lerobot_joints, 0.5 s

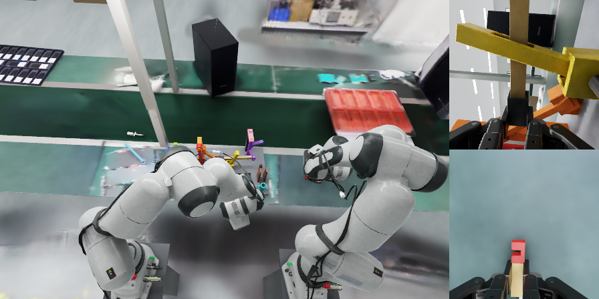R joints -27 25 9 -142 -17 166 -85, 446 -464 13, 0 1 -100, 99 -13 0, 16. L joints -55 47 -7 -121 101 86 -80, 478 37 105, 94 35 1, 3 -3 -100, 24. Camera -132 6 1185, 53 0 -85, 4 -100 2
{"right_j1.pos": -27.1, "right_j2.pos": 25.0, "right_j3.pos": 9.3, "right_j4.pos": -142.1, "right_j5.pos": -17.1, "right_j6.pos": 165.9, "right_j7.pos": -84.9, "right_grip.pos": 18, "left_j1.pos": -54.5, "left_j2.pos": 47.2, "left_j3.pos": -7.1, "left_j4.pos": -121.5, "left_j5.pos": 100.8, "left_j6.pos": 85.9, "left_j7.pos": -80.5, "left_grip.pos": 27}

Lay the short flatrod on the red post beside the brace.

{"right_j1.pos": -27.1, "right_j2.pos": 24.8, "right_j3.pos": 9.3, "right_j4.pos": -142.1, "right_j5.pos": -17.1, "right_j6.pos": 165.9, "right_j7.pos": -84.9, "right_grip.pos": 0, "left_j1.pos": -54.8, "left_j2.pos": 47.8, "left_j3.pos": -7.7, "left_j4.pos": -119.9, "left_j5.pos": 100.5, "left_j6.pos": 85.3, "left_j7.pos": -79.3, "left_grip.pos": 0}
